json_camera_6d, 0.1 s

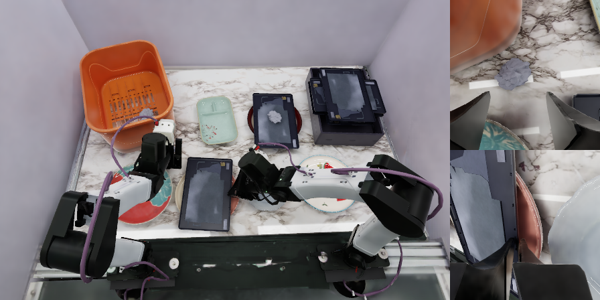R 25 133 867, -51 6 86, 83 32 47, 9. L -195 8 910, 2 -45 89, 100 8 2, 68. Camera 851, 0 -49 -87
{"right": {"position": [0.025, 0.133, 0.867], "rotation": [0.244, -0.947, 0.210, 0.826, 0.316, 0.466], "gripper": 0.009}, "left": {"position": [-0.195, 0.008, 0.910], "rotation": [0.081, -0.887, -0.454, 0.997, 0.081, 0.021], "gripper": 0.068}}

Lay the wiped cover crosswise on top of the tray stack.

{"right": {"position": [0.025, 0.134, 0.867], "rotation": [0.244, -0.947, 0.211, 0.826, 0.316, 0.466], "gripper": 0.000}, "left": {"position": [-0.196, -0.012, 0.908], "rotation": [0.068, -0.845, -0.530, 0.998, 0.066, 0.022], "gripper": 0.068}}
